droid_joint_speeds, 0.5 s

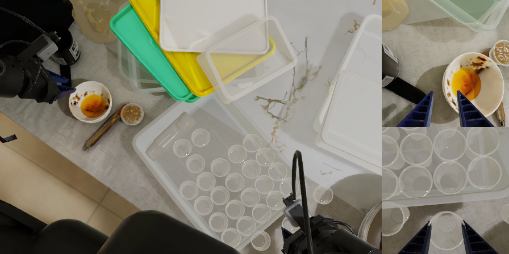R joints -2 -72 19 -133 -65 60 -108, 262 -215 51, 22 41 -88, 88 -47 0, 39. L joints 13 58 19 -103 88 67 119, 324 391 75, 44 -41 -80, -41 -88 22, 33. Camera 147 -19 1065, 21 10 -97, 44 -90 0

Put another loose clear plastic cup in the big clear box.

[0.01, -0.16, -0.30, -0.30, -0.10, 0.15, 0.49, 0.64, 0.00, 0.00, 0.00, 0.00, 0.00, 0.00, 0.00, 0.69]
